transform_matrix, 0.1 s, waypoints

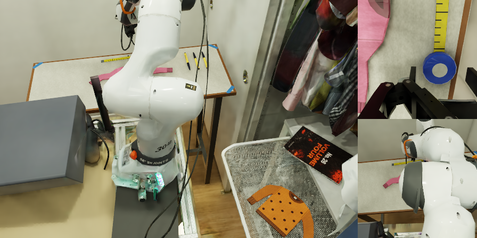R 689 57 -10, -1 1 -100, 98 18 -1, 71. Camera -564 -47 932, 65 -2 -76, -3 -100 0
matrix: -0.181 0.983 -0.007 0.689 0.983 0.181 0.007 0.057 0.008 -0.006 -1.000 -0.010; gripper: 0.071

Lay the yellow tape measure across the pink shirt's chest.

matrix: -0.205 0.979 -0.006 0.689 0.979 0.205 0.004 0.058 0.005 -0.005 -1.000 -0.018
